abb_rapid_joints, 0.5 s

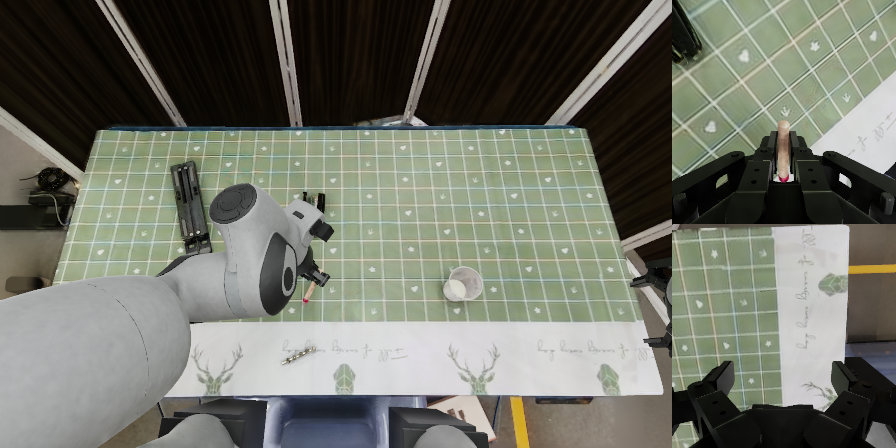R joints -14 -25 -31 -150 -16 126 13, 280 -534 245, 0 0 -100, -100 1 0, 85. L joints -18 -3 -11 -155 -37 152 -7, 351 30 114, -6 -27 -96, -56 -79 26, 10. Camera 177 -26 860, 36 2 -93, 4 -100 0
T_ROB_R: MoveAbsJ [-14.1,-25.5,-30.6,-149.6,-15.8,126.3,12.6], vmax, fine, tool0;
T_ROB_R: g_MoveTo 85.0;
T_ROB_L: MoveAbsJ [-18.2,-2.5,-10.6,-154.9,-36.6,152.0,-6.8], vmax, fine, tool0;
T_ROB_L: g_MoveTo 9.5;

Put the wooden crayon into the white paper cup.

T_ROB_L: MoveAbsJ [-24.4,-3.7,-13.4,-152.7,-52.4,156.6,13.3], vmax, fine, tool0;
T_ROB_L: g_MoveTo 0.0;
